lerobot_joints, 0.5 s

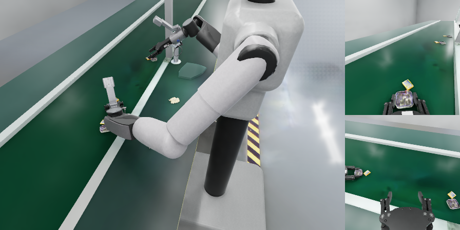R joints -6 14 25 -116 -13 51 50, 468 -327 140, 80 20 -57, 25 -97 1, 70. L joints -38 21 63 -56 -38 0 -21, 568 -21 -3, 53 -73 -42, -81 -58 -1, 50. Camera 65 684 663, 20 -71 -67, -96 -27 0
{"right_j1.pos": -6.0, "right_j2.pos": 14.1, "right_j3.pos": 25.2, "right_j4.pos": -116.0, "right_j5.pos": -12.6, "right_j6.pos": 51.2, "right_j7.pos": 49.7, "right_grip.pos": 100, "left_j1.pos": -38.2, "left_j2.pos": 20.8, "left_j3.pos": 63.0, "left_j4.pos": -55.7, "left_j5.pos": -37.7, "left_j6.pos": -0.2, "left_j7.pos": -21.2, "left_grip.pos": 71}

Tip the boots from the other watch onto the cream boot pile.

{"right_j1.pos": -6.0, "right_j2.pos": 14.1, "right_j3.pos": 25.2, "right_j4.pos": -116.0, "right_j5.pos": -12.6, "right_j6.pos": 51.2, "right_j7.pos": 49.7, "right_grip.pos": 100, "left_j1.pos": -38.0, "left_j2.pos": 23.0, "left_j3.pos": 62.4, "left_j4.pos": -59.9, "left_j5.pos": -38.0, "left_j6.pos": 2.1, "left_j7.pos": -21.1, "left_grip.pos": 92}
